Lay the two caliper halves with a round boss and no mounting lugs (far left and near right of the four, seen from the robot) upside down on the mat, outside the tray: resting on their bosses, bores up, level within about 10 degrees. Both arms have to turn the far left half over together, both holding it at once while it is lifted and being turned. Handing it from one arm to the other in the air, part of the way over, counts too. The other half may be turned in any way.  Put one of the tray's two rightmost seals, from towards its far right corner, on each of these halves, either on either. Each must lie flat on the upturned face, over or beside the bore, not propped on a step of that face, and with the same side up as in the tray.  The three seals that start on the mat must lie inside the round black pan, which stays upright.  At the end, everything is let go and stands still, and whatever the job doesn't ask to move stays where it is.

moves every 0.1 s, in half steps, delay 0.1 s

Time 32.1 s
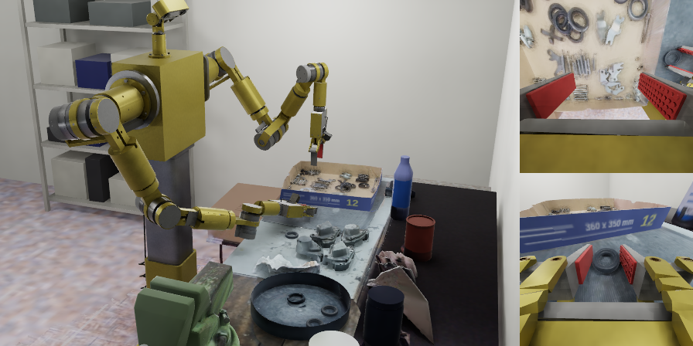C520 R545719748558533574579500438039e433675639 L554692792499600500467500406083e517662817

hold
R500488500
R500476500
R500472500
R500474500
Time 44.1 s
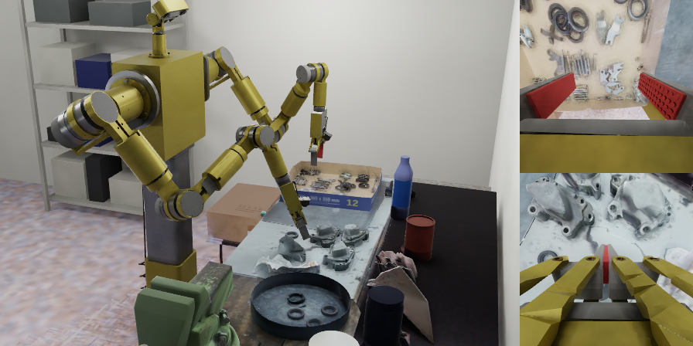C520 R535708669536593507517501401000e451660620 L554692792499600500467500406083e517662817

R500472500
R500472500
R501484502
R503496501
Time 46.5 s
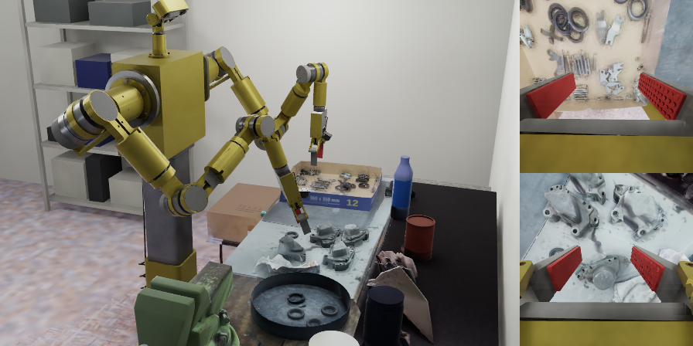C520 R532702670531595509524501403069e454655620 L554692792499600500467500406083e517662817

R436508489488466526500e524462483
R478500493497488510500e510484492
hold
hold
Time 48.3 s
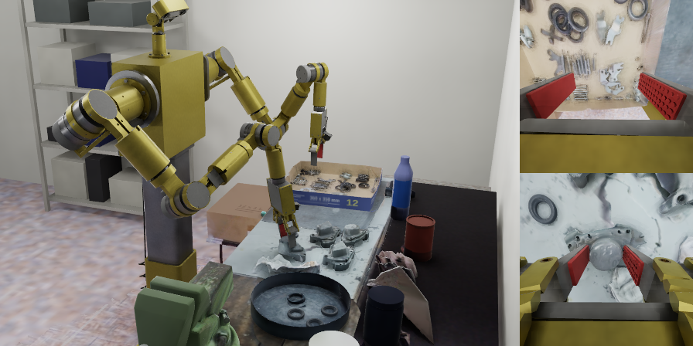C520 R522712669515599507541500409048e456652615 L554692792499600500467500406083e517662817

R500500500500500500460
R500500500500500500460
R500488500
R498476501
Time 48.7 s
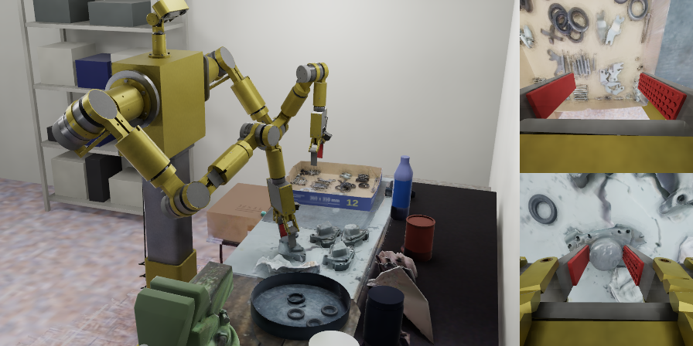C520 R522712669515599507541500409048e456652615 L554692792499600500467500406083e517662817

R500472500
R503472501
R503472501
R503470501
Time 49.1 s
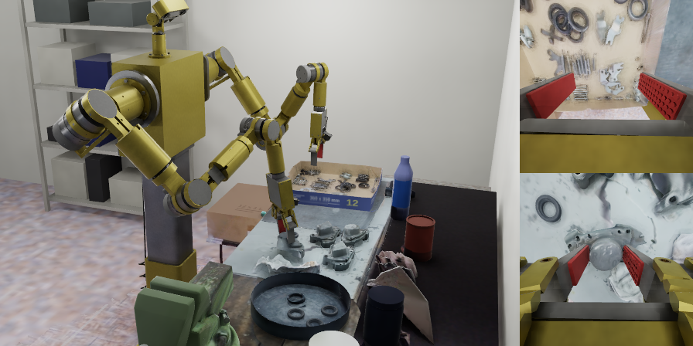C520 R520708669514599506541500409048e457650616 L554692792499600500467500406083e517662817

R503470501
R503470501
R501470502
R501472502
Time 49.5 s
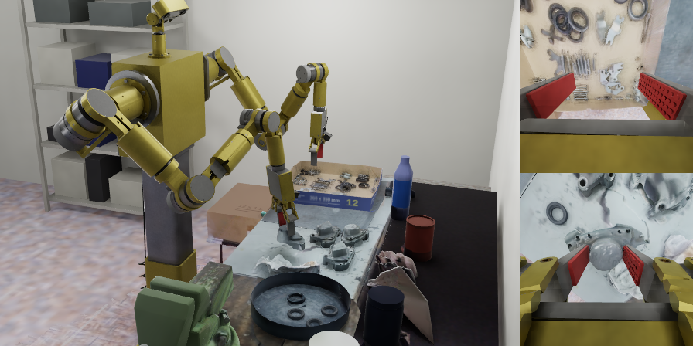C520 R521702669514599506541500409048e459648616 L554692792499600500467500406083e517662817

R502484499e507486491
R502494499e505490490
hold
hold
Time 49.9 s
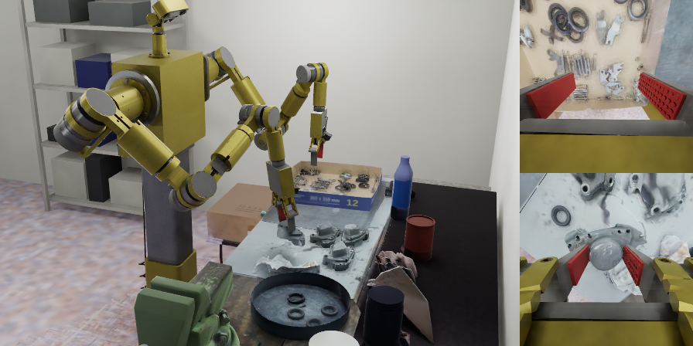C520 R521699669514599506541500409048e460646615 L554692792499600500467500406083e517662817

hold
R496502512507502502490e498504501
R481508547522506509490e490518502
R465508591542514517490e481534505
R453494628562522524490e468548505
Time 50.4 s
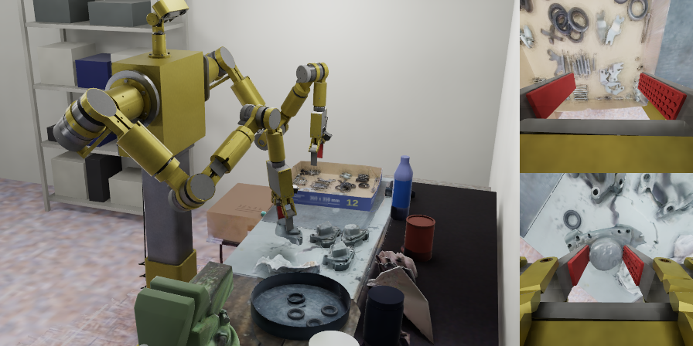C520 R518699676511598518537513408048e458648615 L554692792499600500467500406083e517662817

R450468648576528532490e458560507
R459432649586534537490e447566511
R476392632592540543490e437570514
R501362596594544547490e430568517
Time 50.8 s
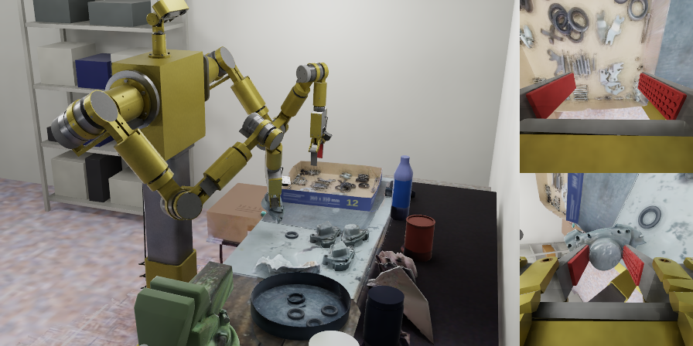C520 R509688707499571570505570429048e449661617 L554692792499600500467500406083e517662817

R526344548594546549490e426566519
R545344496590546548490e423560522
R559360451583542546490e425550523
R560386420575536541490e434540522
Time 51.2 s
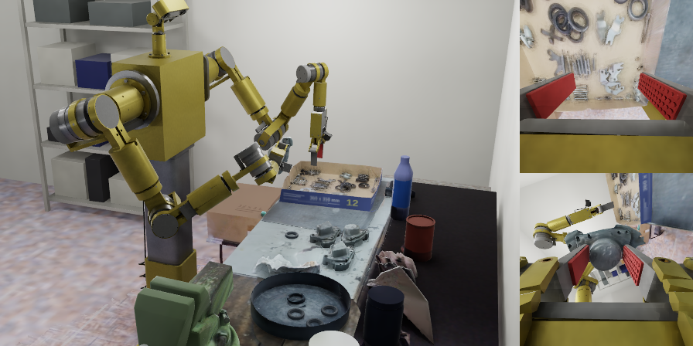C520 R516655714515510598460591497048e433674622 L554692792499600500467500406083e517662817

R554416408561530533490e444530521
R541446419543522525490e457522516
R524472449524512513490e476512509
R506490483510504503490e491504503
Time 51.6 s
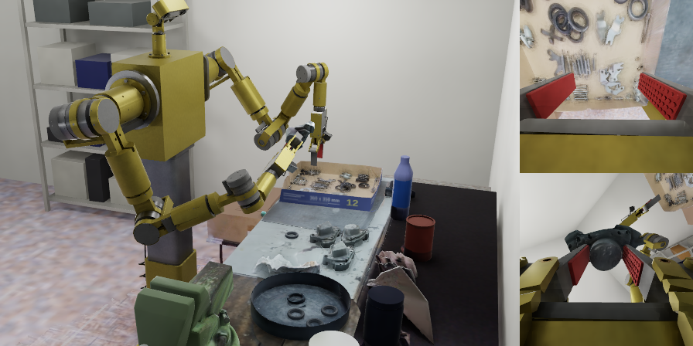C520 R527638697536477590445572541048e423680625 L554692792499600500467500406083e517662817

hold
hold
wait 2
L500500483494504500500e501500496
L497498439480518503500e498500484
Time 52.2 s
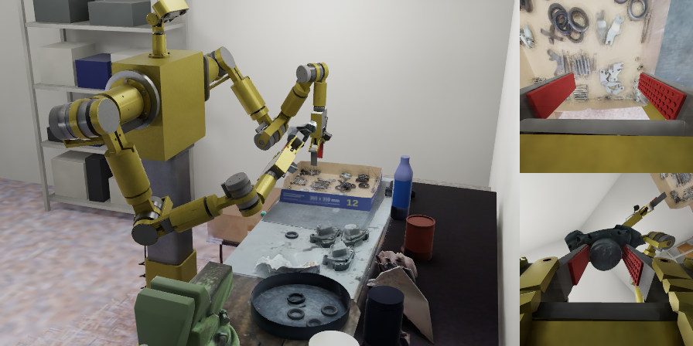C520 R527638696538474589445571544048e422681626 L553692791499600500466499406083e516662816

L492488386463534503500e497500469
L484470340448544502500e495500457
L470442308434550501500e492500448
L459408294422554497500e489498440
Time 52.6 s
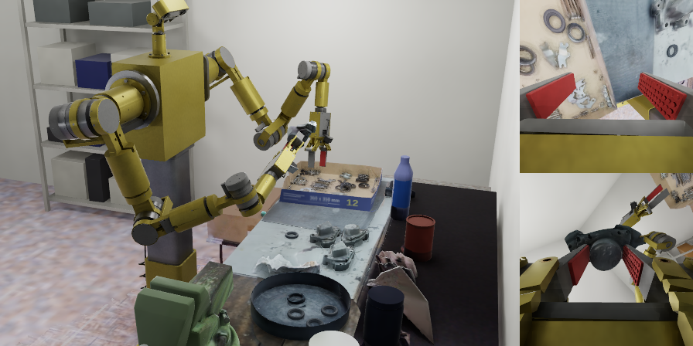C520 R527638696538474589445571544048e422681626 L550687762493594468442470425083e515662809

L446374300419552493500e486498439
L440348324418546492500e486494439
L442338357422538490500e486494443
L449346395433530492500e487492452
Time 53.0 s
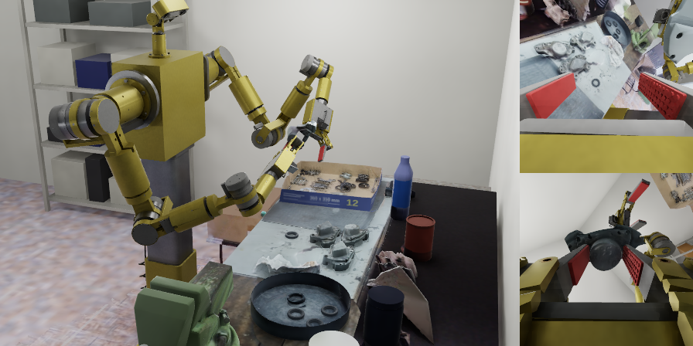C520 R527638696538474589445571544048e422681626 L539658721476560424419444481083e513662797

L461374433449520493500e491492463
L478424468469510496500e492496479
L492474490489504500500e497498492
L499496498
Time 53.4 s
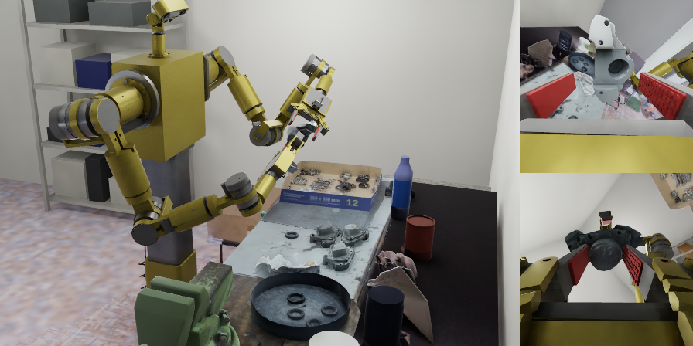C520 R527638696538474589445571544048e422681626 L532636708467534412417446510083e511661790

hold
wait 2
L492502477e496508506
L470506436498500501500e492520520
L460512432498502501500e491522522
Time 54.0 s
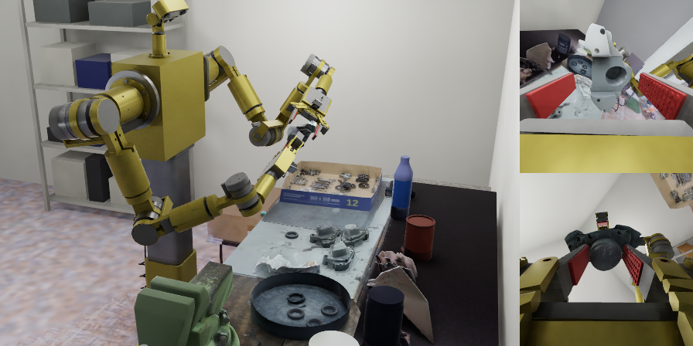C520 R527638696538474589445571544048e422681626 L531635703467533411417446511083e511661790

L476512470e493512511
L494506496
hold
hold
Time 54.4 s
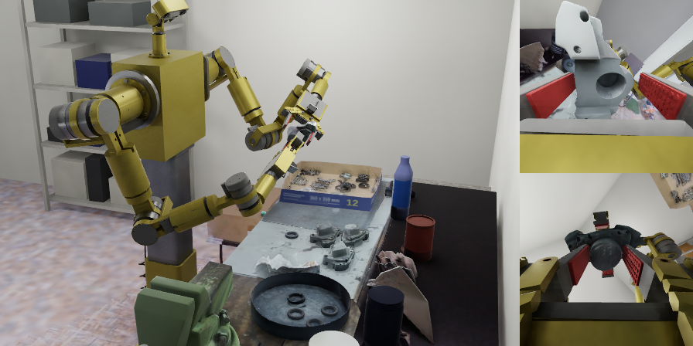C520 R527638696538474589445571544048e422681626 L526636697466532412417446512083e510663793

hold
L500500500500500500460
L500500500500500500460
L500500500500500500460
L500498500500500500460
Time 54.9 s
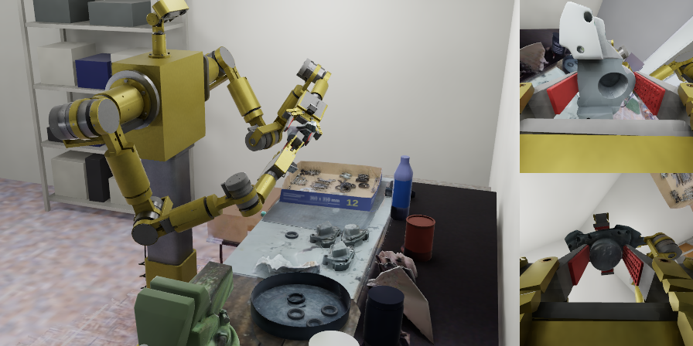C520 R527638696538474589445571544048e422681626 L527637697467533412417446512069e510663793

L500500500500500500460
L500500500500500500460
hold
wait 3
R500500500498500501536
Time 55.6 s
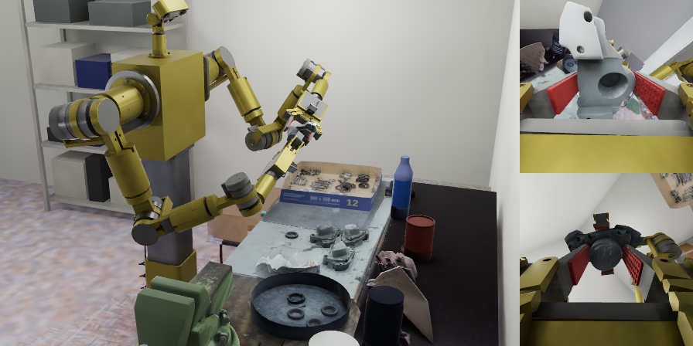C520 R527638696538474589445571544048e422681626 L527637697467533412417446512069e509663793

R500500500500500500536
R500500500500500500534
R500502500498500501516
hold
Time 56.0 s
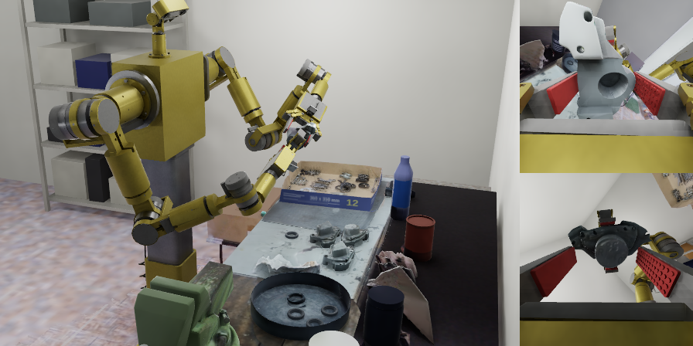C520 R527636696537474589445571544081e422681625 L526638697466533412417445511069e509664793

hold
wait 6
R486514462e485506482
R457532394e458510449
R453532383e453510442
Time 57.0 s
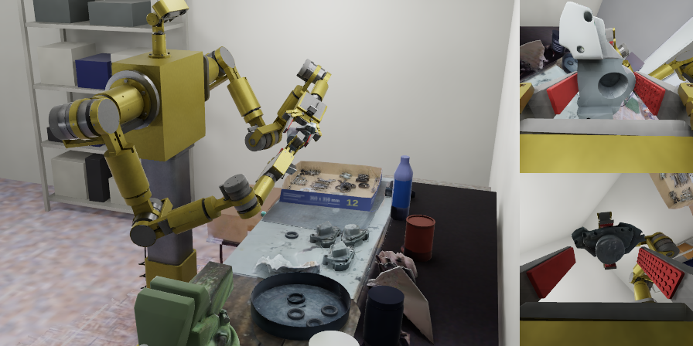C520 R524639689537474589445571544082e420681623 L526638697466533412417445511069e509664793

R479518442e474504471
R498506488
hold
hold
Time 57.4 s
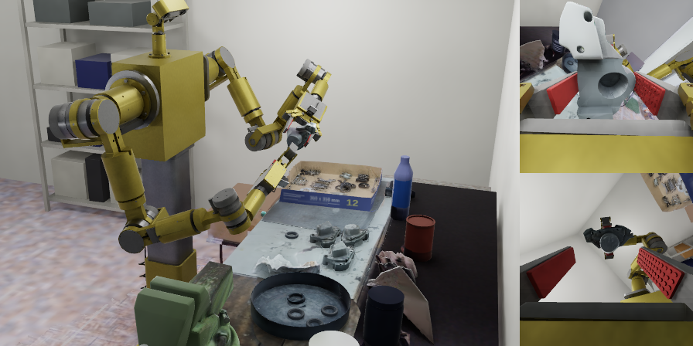C520 R520642677538475589445571544082e415682616 L526638697466533412417445511069e510663793

hold
L503520497507500502490e503498501
L516576492529496504490e517488505
L537642495556492507490e531476508
L556696518577486506490e543466512
L576722562591478499490e545460513
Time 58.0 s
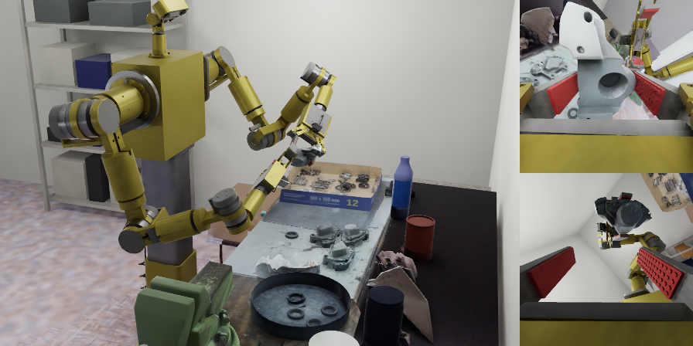C520 R520642677538475589445571544082e415682616 L532661697469557424419442490069e514660794

L597718614598472490490e547454513
L613686651596468482490e543454512
L614634667585470475490e536458510
L598580647566476476490e526466507
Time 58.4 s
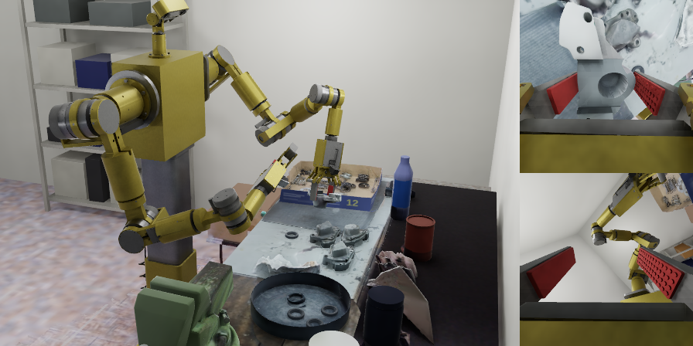C520 R520642677538475589445571544082e415682616 L554704724487597477424476440069e523651797

L560538593539486484490e517480505
L522510537512494493490e505492502
L505500507
hold
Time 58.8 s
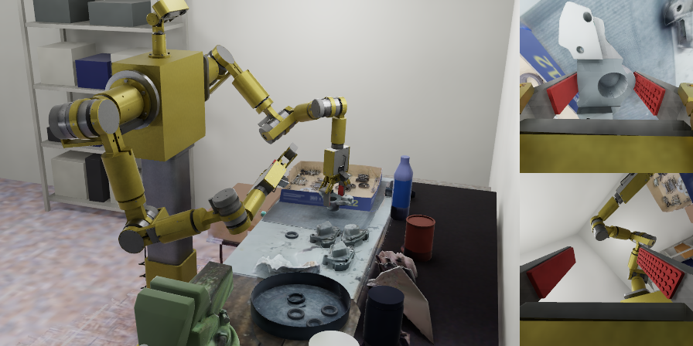C520 R520642677538475589445571544082e415682616 L565712740498600500429499430069e526648798

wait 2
L500512500504498501490
L500524500506498500490
L498518501
L498512501
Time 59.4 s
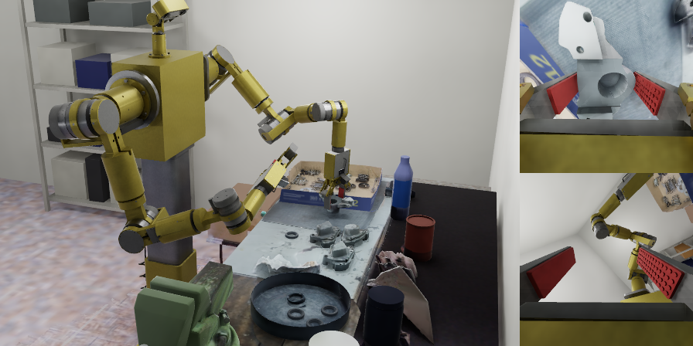C520 R520642677538475589445571544082e415682616 L565714741498600503430501429069e526648797

L500510500
L500510500
L500512500
L500512500
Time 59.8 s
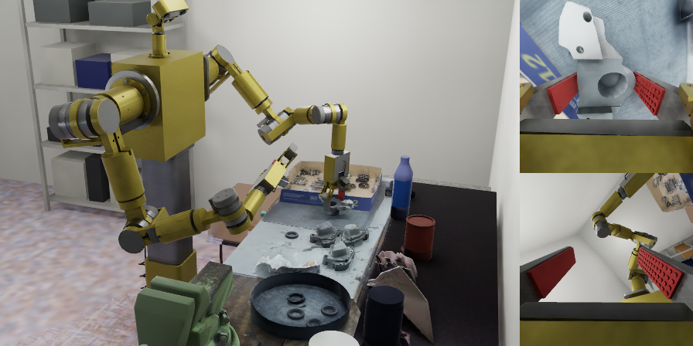C520 R520642677538475589445571544082e415682616 L565717741498600503430501428069e525648797

L499510503
L499510503
L500506500500500500514
L500502500500500500514
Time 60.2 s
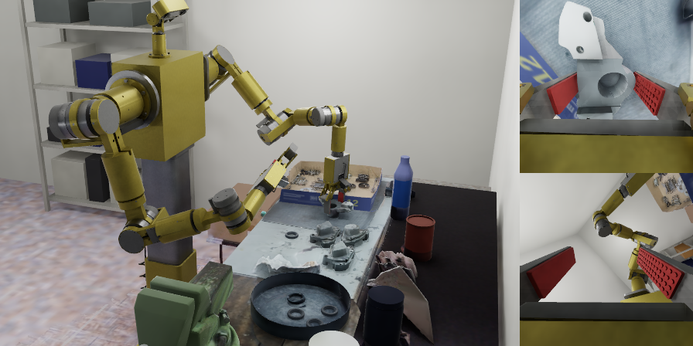C520 R520642677538475589445571544082e415682616 L565718740498600502430501429069e525649797

L500500500500500500513
L500500500500500500508
hold
hold
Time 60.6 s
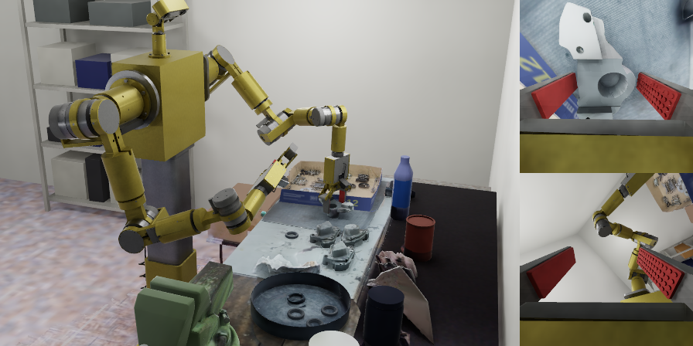C520 R520642677538475589445571544082e415682616 L565718740499600502430501429080e525649797

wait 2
L500488500
L500476500
L502474499
L502472499
L500472500
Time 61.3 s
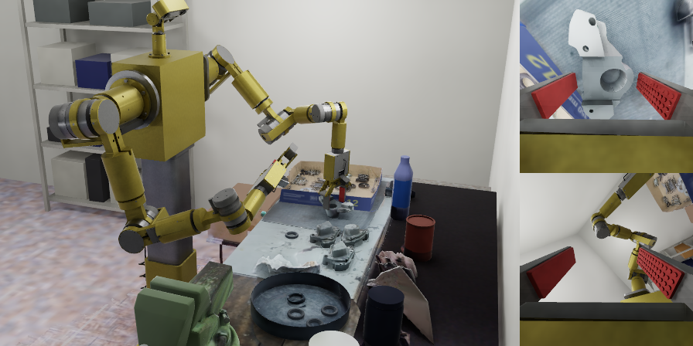C520 R520642677538475589445571544082e415682616 L565714741498600503430501429080e526648797

L499472498
L499472498
L502472499
L502484499
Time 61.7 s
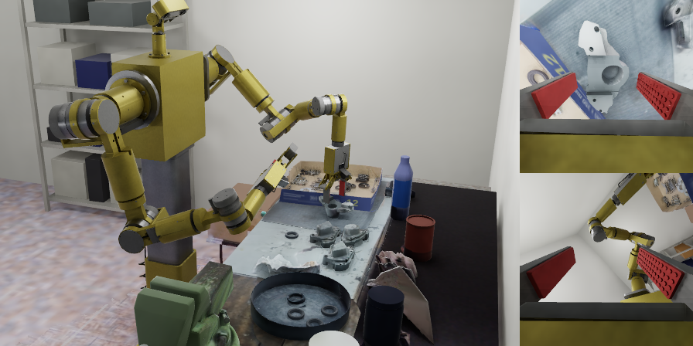C520 R520642677538475589445571544082e415682616 L565709741498600503430501429080e527646796

hold
hold
hold
L504498477497498497500e501494491
L519492418491492486500e504476471
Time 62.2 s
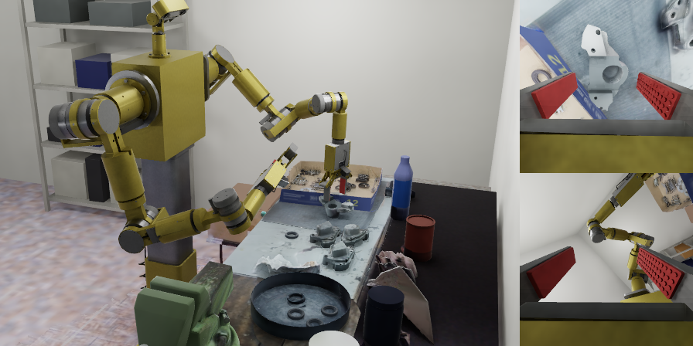C520 R520642677538475589445571544082e415682616 L565707740499600502430501428080e527644795

L531482359484488478500e507456450
L534470326476488475500e505444438
L530460325473488474500e501442438
L522458351477490477500e498448448
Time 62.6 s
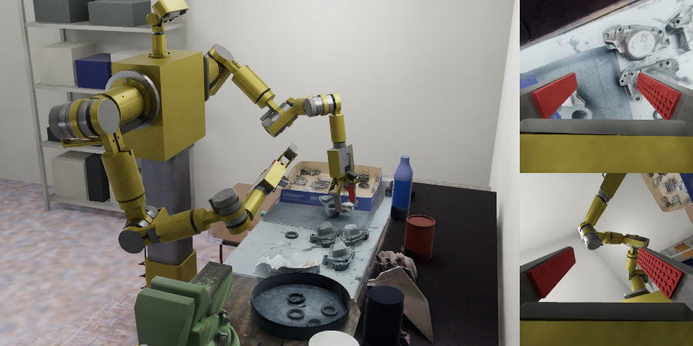C520 R520642677538475589445571544082e415682616 L572702708516598487438500422080e528635786

L514470410486494486500e497466467
L505488468496498495500e498486488
L501498496
hold
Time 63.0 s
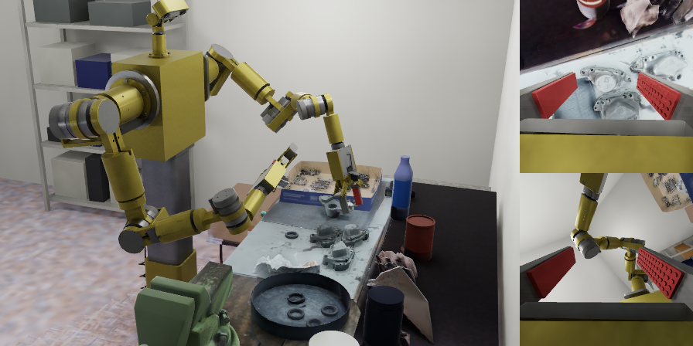C520 R520642677538475589445571544082e415682616 L574697691525595479441498419080e528629779

hold
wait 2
L500510500500500500490
L501520502500500500490
L501522502500498500491
